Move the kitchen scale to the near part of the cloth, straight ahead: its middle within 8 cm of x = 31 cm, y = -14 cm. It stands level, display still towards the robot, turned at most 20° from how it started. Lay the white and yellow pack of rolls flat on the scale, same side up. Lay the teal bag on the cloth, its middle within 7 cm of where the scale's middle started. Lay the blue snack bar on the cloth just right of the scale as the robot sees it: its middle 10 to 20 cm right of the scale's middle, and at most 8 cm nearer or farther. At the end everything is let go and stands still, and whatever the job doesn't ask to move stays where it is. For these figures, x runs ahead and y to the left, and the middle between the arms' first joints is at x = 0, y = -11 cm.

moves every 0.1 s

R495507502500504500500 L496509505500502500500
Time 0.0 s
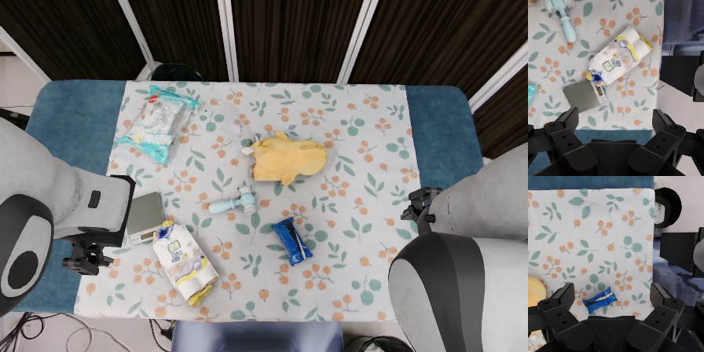C567 R564636273501600501493501400085e555552154 L438637279499600499493499400085e430552162

R489514504500508500500 L492518510500503500500
R482524507500513500500 L487530516500505500500
R475533509500516501500 L482541520499507500500
R472538509499517501500 L479547521498508501500
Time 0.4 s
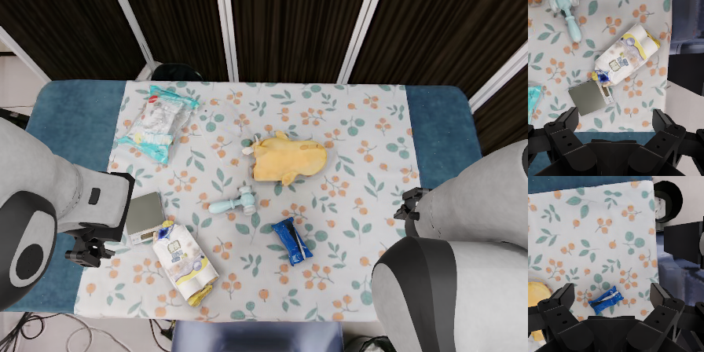C567 R560640274502600503483503402085e554551155 L436642284501600501490501400085e430550167

R472541510498518501500 L477549522498509501500
R472541511498519502500 L476549522498509502500
R473540512498519502500 L476547522498509502500
R473540512498519502500 L476547522498509502500
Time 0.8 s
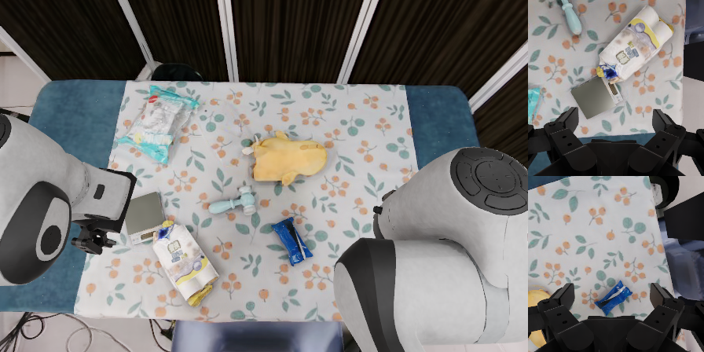C567 R553649277502600502466503406085e553549161 L431655291501600501483501401085e430546180

R473540511498519502500 L476547522498509502500
R474540511499519502500 L476545522498509502500
R474540510499519502500 L476545523498509502500
R474541510499520502500 L476545525498509502500
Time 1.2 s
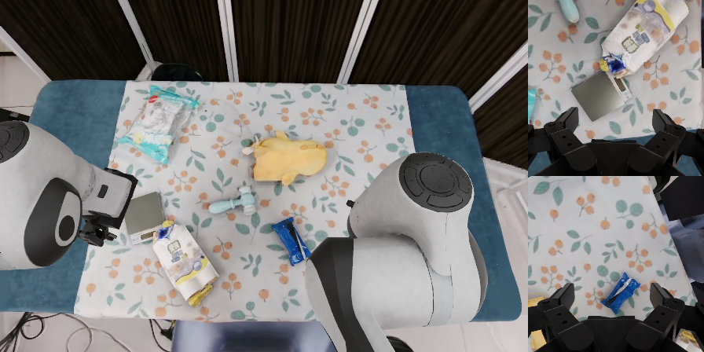C567 R545658280502600502450503413085e552546170 L426667296501600501476501403085e430544193

R474540510498519502500 L476544526498509502500
R474540510498520502500 L476545527498509502500
R473541510498520502500 L477545527498509501500
R473540511498519502500 L478545527498509501500
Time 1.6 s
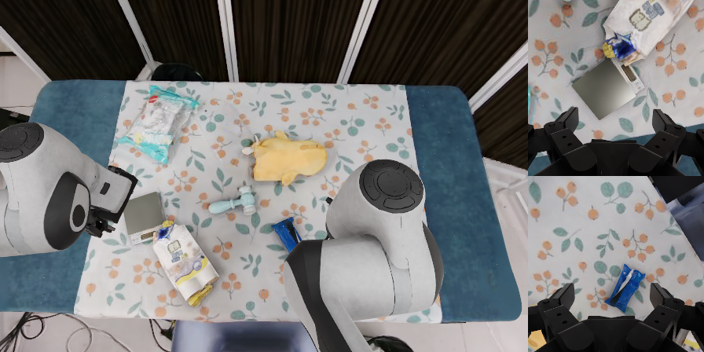C567 R539668282503600502436503424085e551545180 L420678303500600501469501405085e430545209

R472540512498519503500 L479546527499508500500
R471540513498520503500 L480547527499508499500
R472538513498519503500 L481545526499507499500
R473537513498518502500 L483538522499506499500
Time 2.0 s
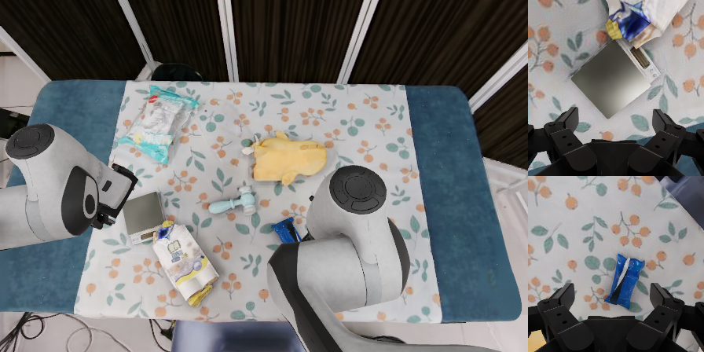C567 R532677284501600501423502436085e550544191 L415690310499600501462501408085e430549223

R476534513498516502500 L487530518499505499500
R480531512499514501500 L491523514499504499500
R483527511499512501500 L494517511499503499500
R486523509499510500500 L496514509
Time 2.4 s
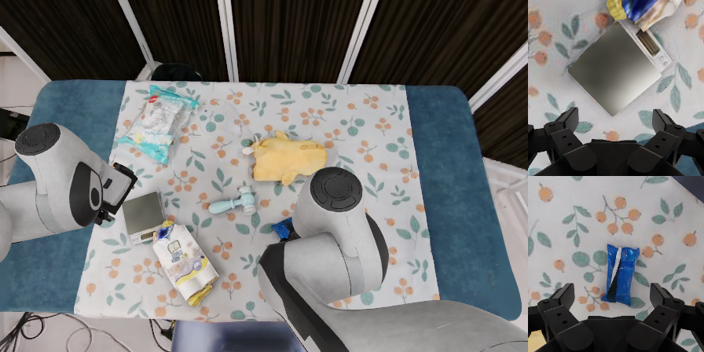C567 R526684287500600501415501448085e550545201 L412695313499600500459499409085e430552232

R490517507499506500500 L498510507
R491515507499505500500 L499508505
R492514507499505500500 L500507504
R492514506500505500500 L500507503
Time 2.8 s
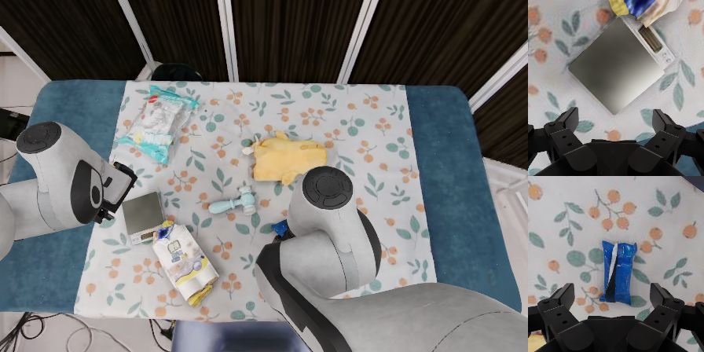C567 R525687288501600500412501452085e551546205 L412696314499600500459499409085e430553233

R491515506500505500500 L501507503
R490516505499505500500 L500506503
R491515505499505501500 L500505502
R492513505499503501500 L500503502
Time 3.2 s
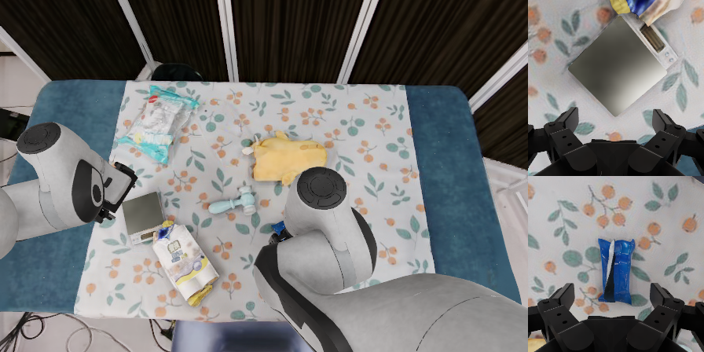C567 R523689288501600500410501455085e551547208 L412698314500600499458500409085e430553234

R494511504
R495509503
R496508503 L501498500
R496507503 L501498499
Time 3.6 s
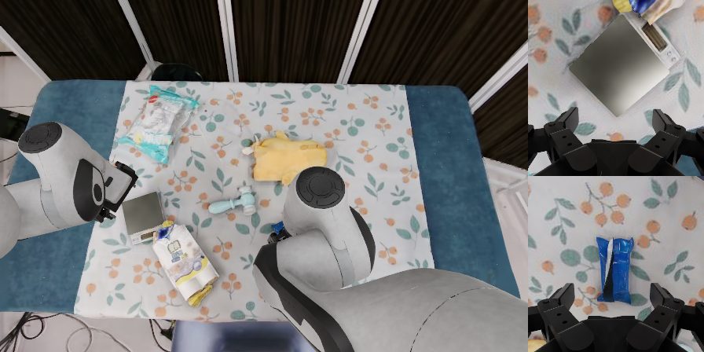C567 R523689289500600500410500456085e551547209 L412698315500600499458500409085e430554235

R497507503 L501498499
R498506502 L501498498
R499504502 L501498498
L501498498
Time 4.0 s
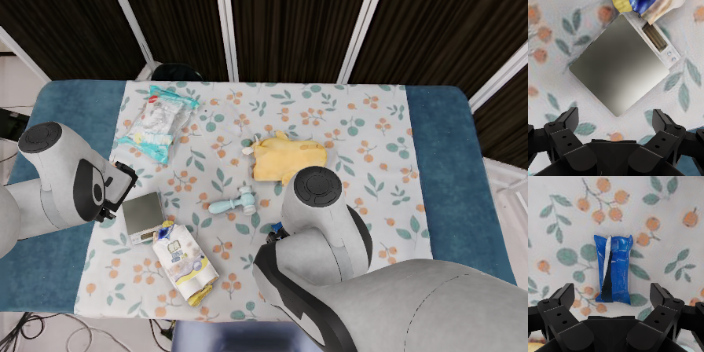C567 R522691289500600500410500457085e551548212 L412698315500600499458500409085e430554235

L501498498
R500498499 L501498498
R501498499 L501498498
R501498498 L501498498
R501498499 L501498498
R501498499 L501498498
R501498499 L501498498
R501498499 L501498498
R501498499 L501499498
R501498499 L501499498
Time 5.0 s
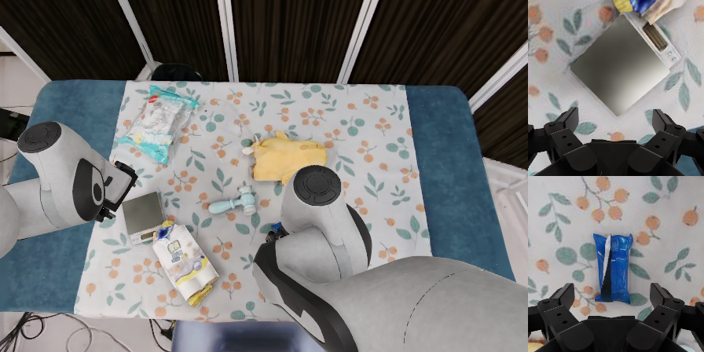C567 R521692290500600499410499457085e552548213 L412698315500600500458500409085e430554235

R501498499 L501500498
R501498499 L500500498
R501498499
R501498499
R501498499
R501498498
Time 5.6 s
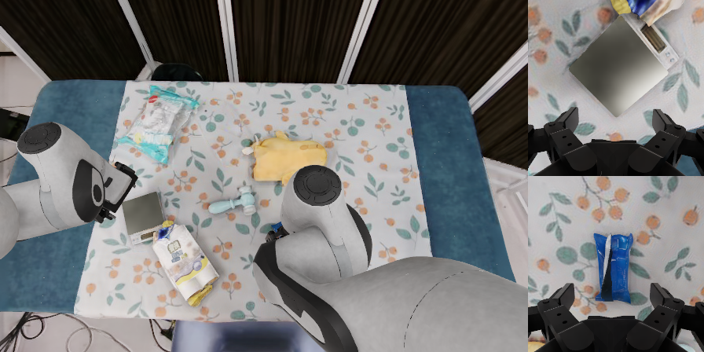C567 R522691290500600500410500457085e552548212 L412698315500600500458500409085e430554235

R501499498
R501500497
R501500497
R501500497
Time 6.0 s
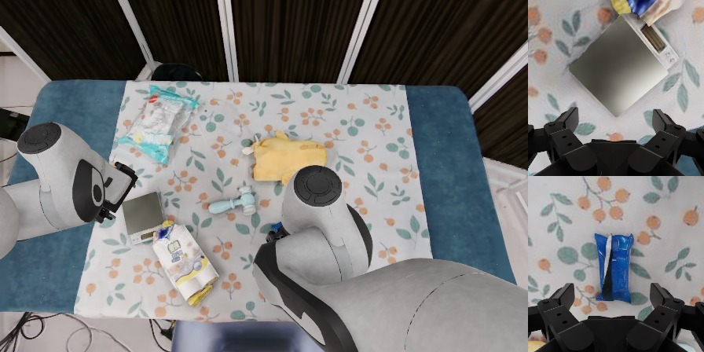C567 R522691290500600500410500457085e551548212 L412698315500600500458500409085e430554235

hold
hold
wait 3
R499510500 L500507500
R499519500 L499515499
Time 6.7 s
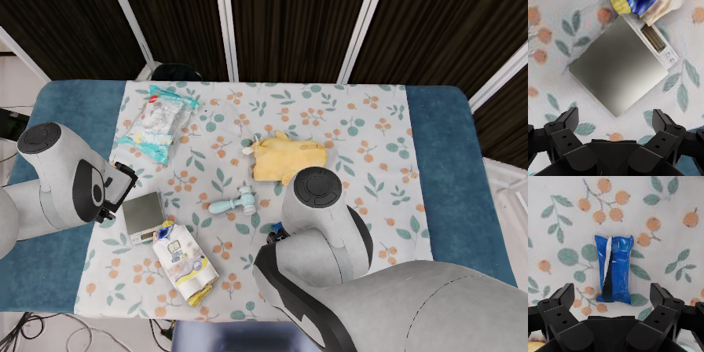C567 R522691289501600500410501456085e551548212 L412698314500600500458500409085e430554235

R499528500 L499520499500499500500
R497533502 L498524500
R495536504499499502500 L498526502501498500500
R495535505499499503500 L498525503
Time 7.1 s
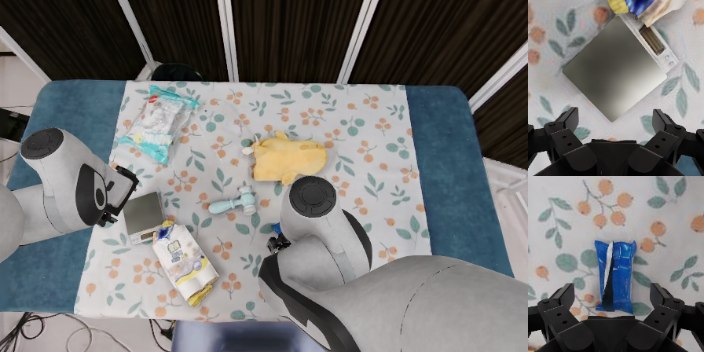C567 R523696288503600501410503456085e552549215 L412701313501600499460500408085e430554236

R495529506499499503500 L498521504
R495525507 L498520504
R495522508 L498518505
R494521509 L498518505
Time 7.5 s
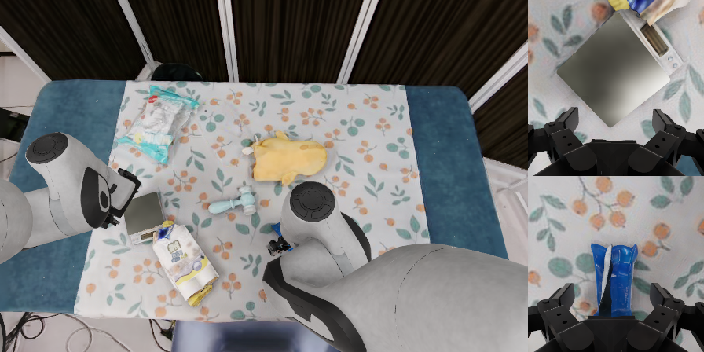C567 R523701287502600500411502455085e553550220 L412704313500600499461499408085e430556238

R494521509 L498518505
R494522510 L497519505501500500500
R494521510 L497518505
R494519510 L497516505
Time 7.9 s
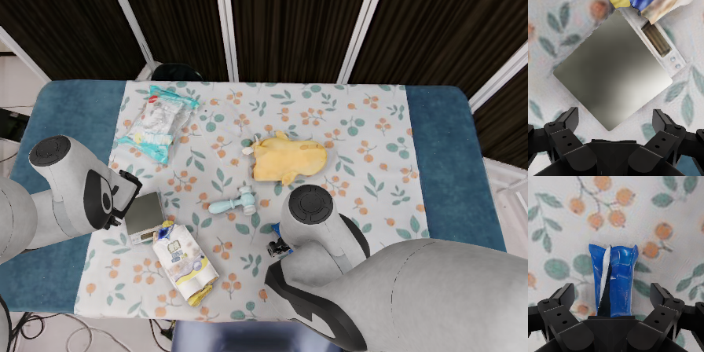C567 R523703287502600500411502455085e553551222 L412706312500600499461500408085e430556240

R495517510 L497514505
R495514510 L498512506
R495513510 L498511506
R495512510 L498510506
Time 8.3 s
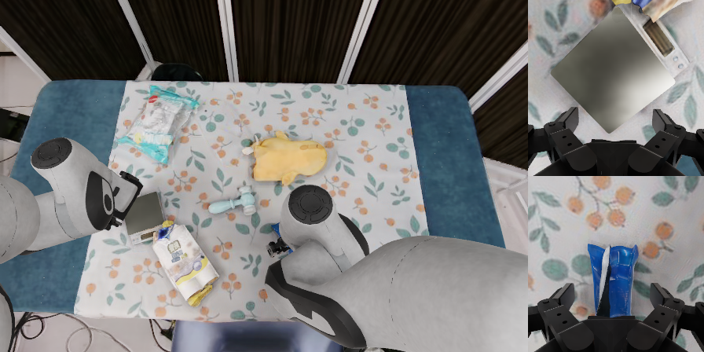C567 R522704287502600500411502455085e553552223 L412707312500600500461500408085e430557241

R495512510 L498508505
R496513508 L498505505
R497512504 L499501505
R498509501 L500499504
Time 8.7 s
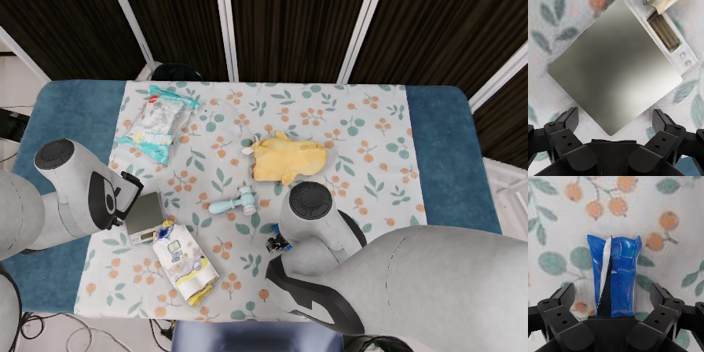C567 R522706290500600500411500455085e553554227 L411710314500600500461500408085e429559243

R499505499 L500498502
L501498499
R501496500 L501498498
R501495500 L501499497
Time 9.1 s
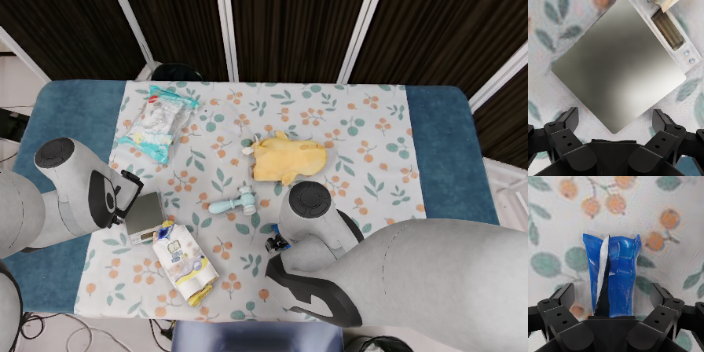C567 R521708290500600499411499455085e553555229 L411709314500600500461501408085e429559244

R501495499 L501499497
R501495499 L501499497
R502495499 L501499497
R502495499 L501499497
R502495499 L501499497
R502496498 L501498498
R502497497 L500498498
R502499496 L500498498
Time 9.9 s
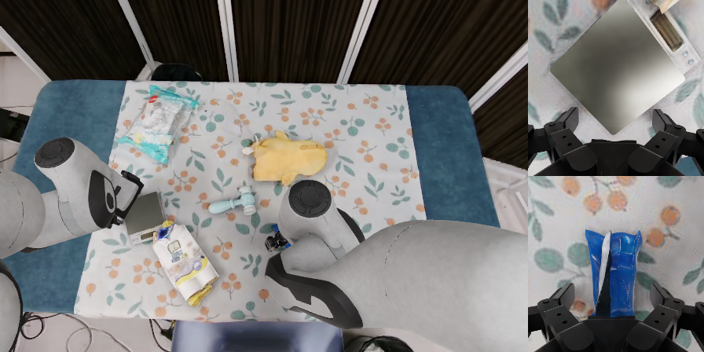C567 R521707291500600500411500455085e553555228 L411710314500600500461500408085e429559244

R502500495 L500498499
R501501496 L500498499
R501500497 L500498499
L500498499
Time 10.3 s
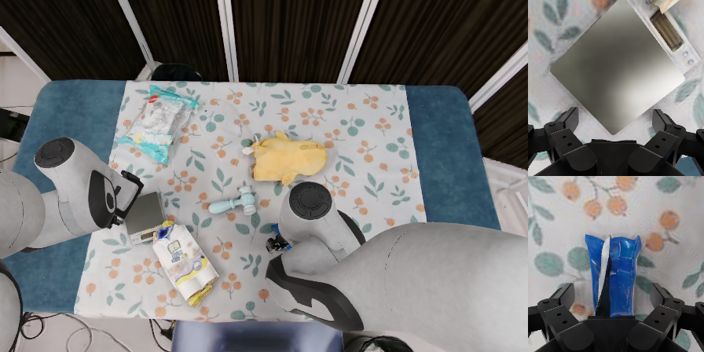C567 R521707289500600500411500455085e553554228 L411710314500600500461500408085e429559244

L500498499
L500498499
L500498499
R499500500500500500460 L500498499
R499500500500500500460
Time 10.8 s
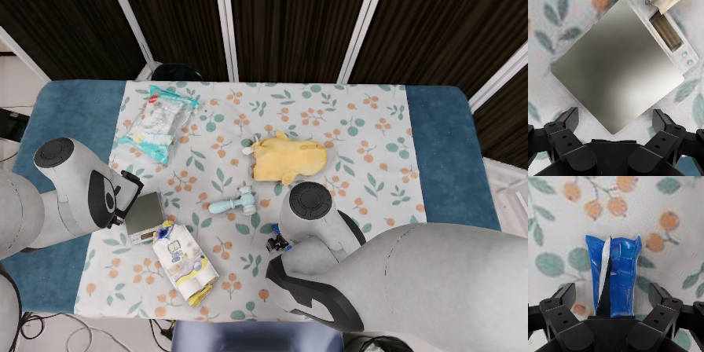C567 R522707289500600500411500455075e553554227 L411709314501600500461500408085e429559243

R499500500500500500460
R499500500500500500460
R500500500500500500460
R500501500500500500460
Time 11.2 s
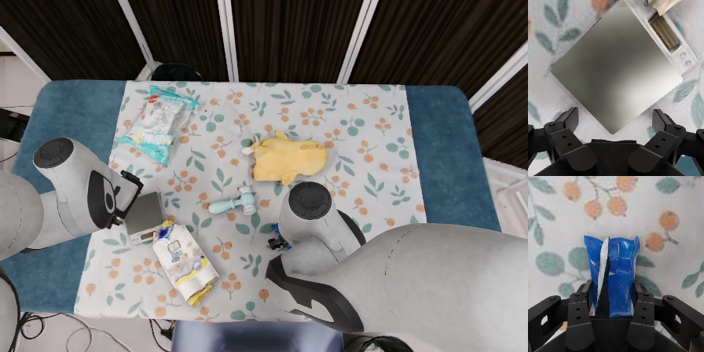C567 R522706289500600500411500455041e553554227 L411709314501600500461500408085e429559243

R500502500499500500460
R500501500499500500460
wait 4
R499490501
R500479500
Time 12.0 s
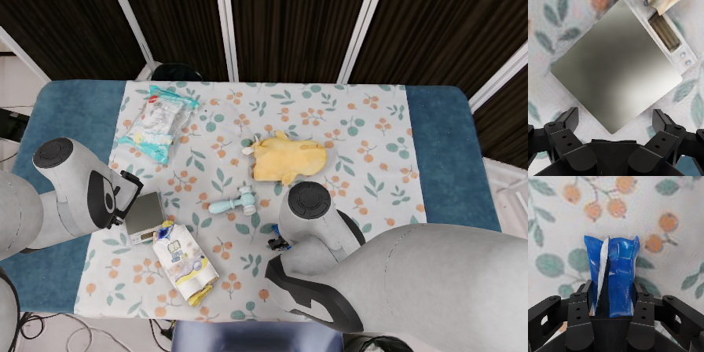C567 R521706289501600499410500456041e553553226 L411709314501600500461500408085e429559243

R509466490500503501490
R520455481501505501490
R532462471502507500490
R541473462503508499490
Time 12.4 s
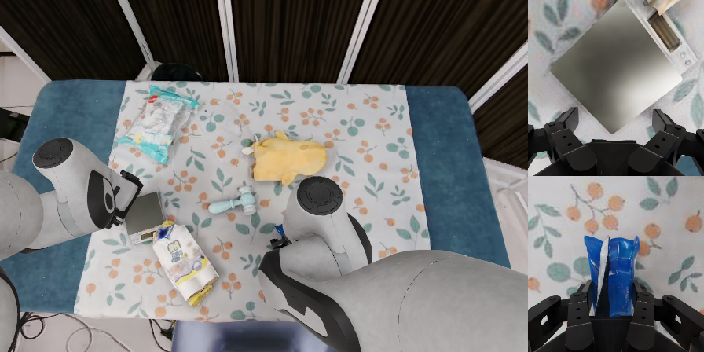C567 R524697285499600497407498462041e552549215 L411709314501600500461500408085e429559243

R542485459503508498490
R541495457503508499490
R539499460503509500490
R537500465503509500490
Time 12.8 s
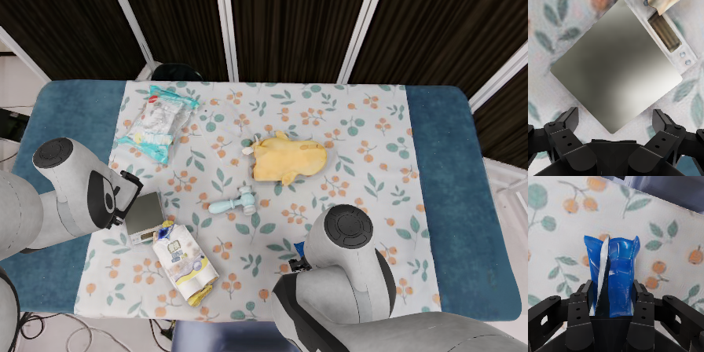C567 R534696271500600496404499472041e551545202 L411709314501600500461500408085e429559243

R528499478504505500490
R522505486504503500490
R517510491505502501490
R514514493504502501490
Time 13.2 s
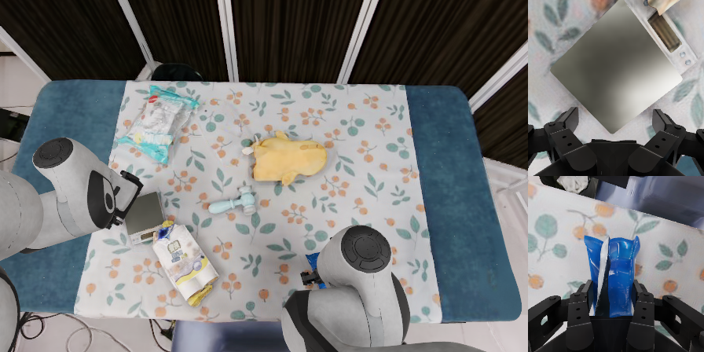C567 R540697265501600497403501477041e550545197 L411709314501600500461500408085e429559243

R513516493503502501490
R510513497502501502490
R506515500
R503516503
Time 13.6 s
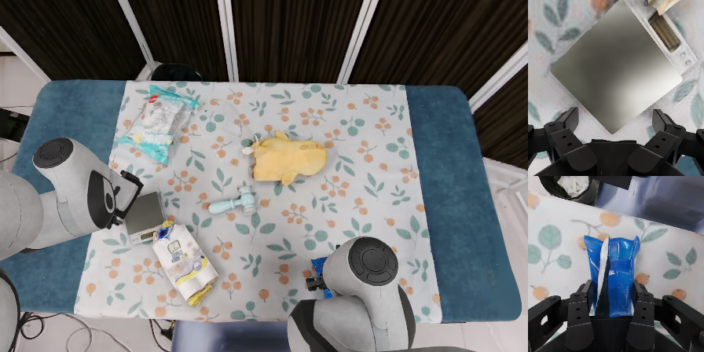C567 R542699263502600499402501479041e551545198 L411709314501600500461500408085e429559243

R501517504
R501518504
R501519504
R500519504
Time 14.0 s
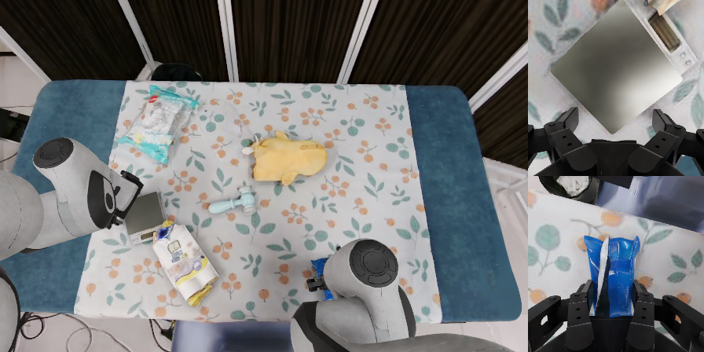C567 R543702263501600499402501478041e552545202 L411709314501600500461500408085e429559243

R499516504
R498512504
R498509505
R498507506
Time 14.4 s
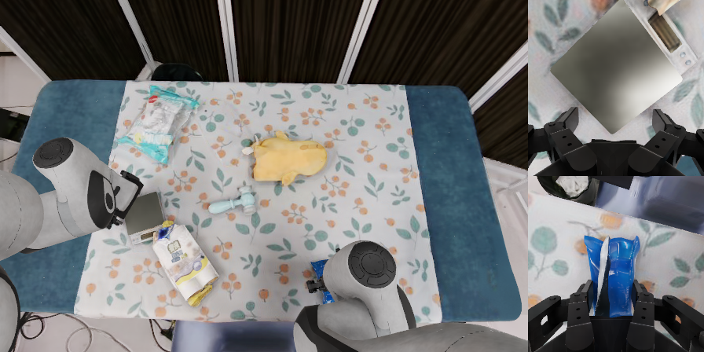C567 R543704262501600498402501478041e553546206 L411709314501600500461500408085e429559243

R498506507
R499506507
R499506505
R499505504
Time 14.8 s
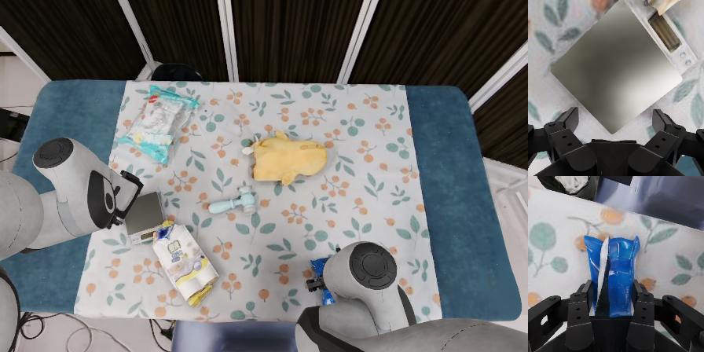C567 R543705263500600500402500478041e553546208 L411709314501600500461500408085e429559243

R499504503
R499501502
hold
hold
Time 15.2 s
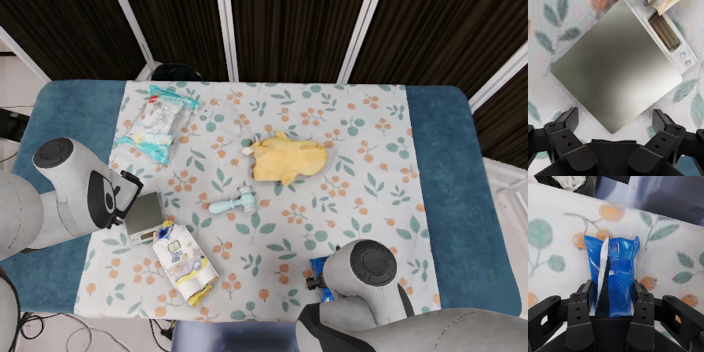C567 R543706264499600499402499479041e554547210 L411709314501600500461500408085e429559243

hold
hold
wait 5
R500498499500500499540
R500498499500500499540
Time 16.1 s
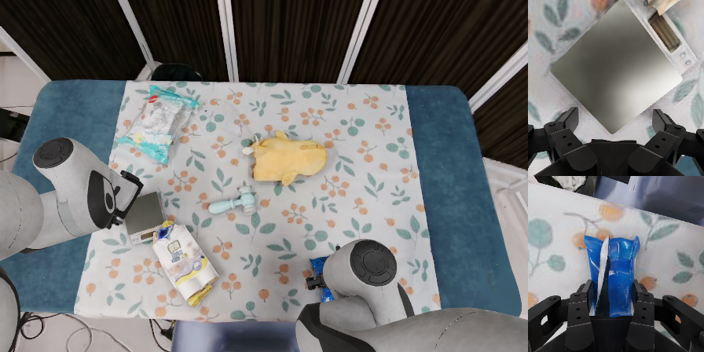C567 R543706264499600499402499479041e554547210 L411709314501600500461500408085e429559243

R500498499500500499540
R500498499500500499535
R500498499500500499522
R500498499500500499510
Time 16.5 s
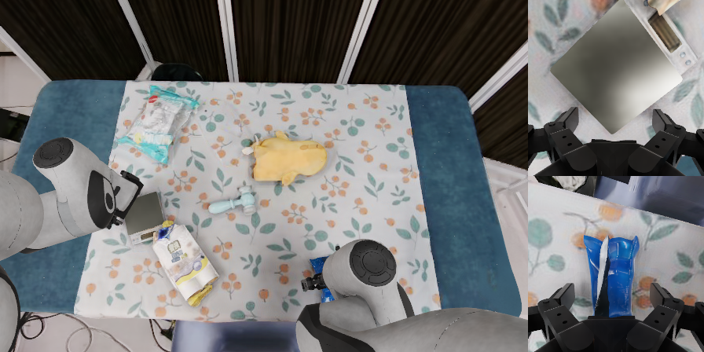C567 R542706264500600499402499478085e554547210 L411709314501600500461500408085e429559243

hold
hold
hold
hold
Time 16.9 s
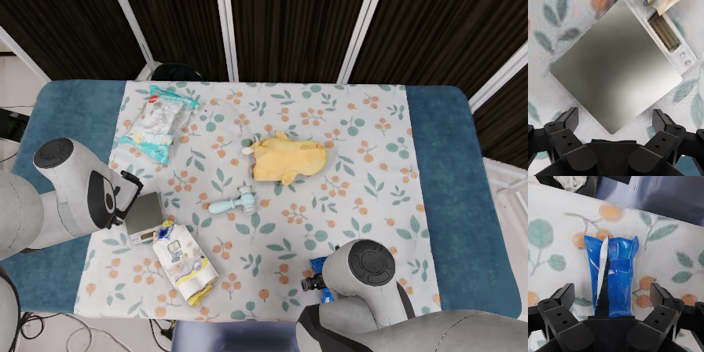C567 R543706264500600499402500478085e554547210 L411709314501600500461500408085e429559243

hold
hold
hold
R501489499
R501476499
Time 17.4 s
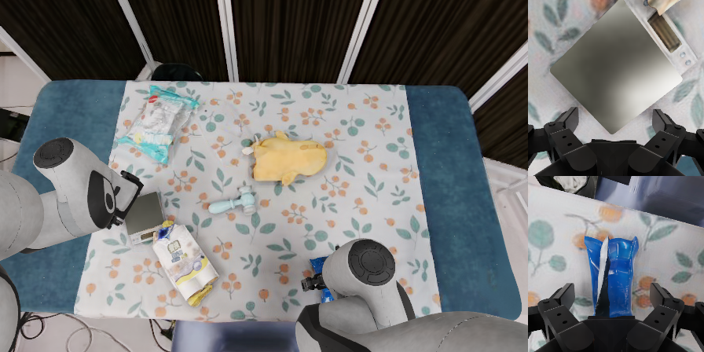C567 R543706264500600499402500479085e554547209 L411709314501600500461500408085e429559243

R493457502500499502500
R484441505501497503500
R470448510500494507500
R459461513499492512500
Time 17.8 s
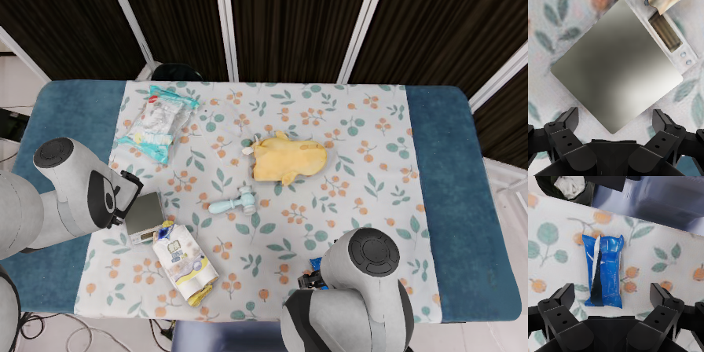C567 R538692264499600497402498478085e549544190 L411709314500600500461500408085e429559243

R455479514496491515500
R452495515493491517500
R450504517492492517500
R447510519491492518500
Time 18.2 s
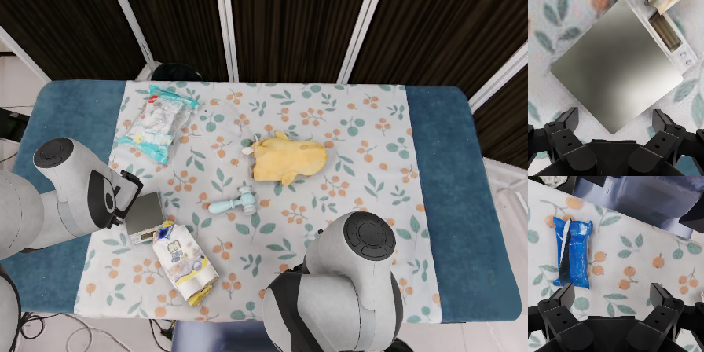C567 R525686266487599494405486471085e550544186 L411709314500600500461500408085e429559243

R458513517492494515500
R457515517492494515500
R455515518492493515500
R449514519491493517500
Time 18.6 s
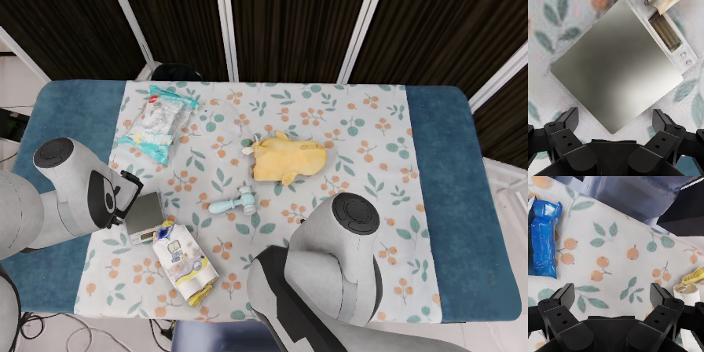C567 R514686269477596487410474466085e550545195 L411709314500600500461500408085e429559243

R457513518493494514500
R456513520493494515500
R454514520493494516500
R448513521492493518500
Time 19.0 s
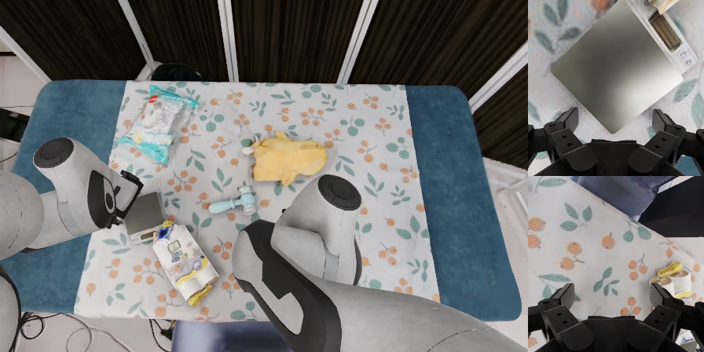C567 R502686271468592479415462462085e549546204 L411709314500600500461500408085e429559243

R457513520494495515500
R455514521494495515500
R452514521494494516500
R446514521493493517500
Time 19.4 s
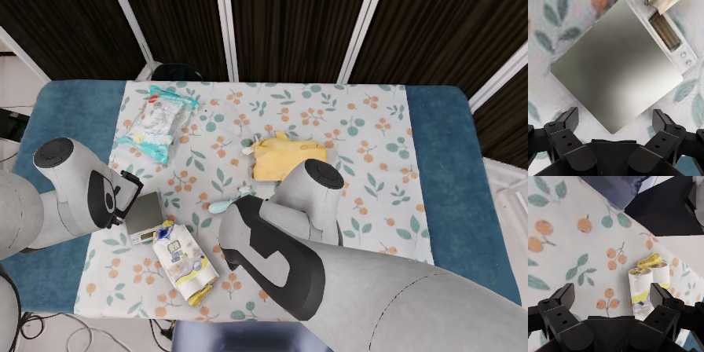C567 R491686274460587472422452460085e548549214 L411709314500600500461500408085e429559243

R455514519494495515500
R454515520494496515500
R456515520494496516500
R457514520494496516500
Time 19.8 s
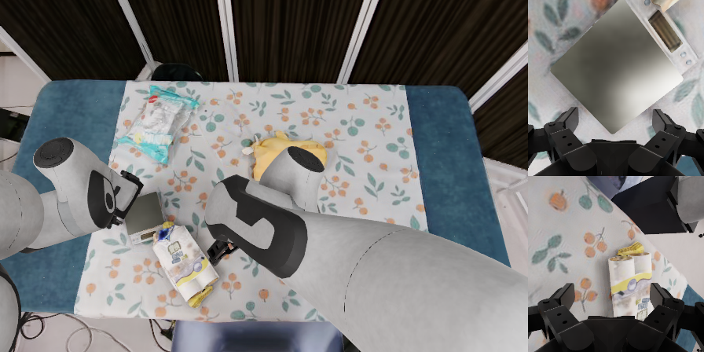C567 R482687277455582466429444459085e547552222 L411709314500600500461500408085e429559243

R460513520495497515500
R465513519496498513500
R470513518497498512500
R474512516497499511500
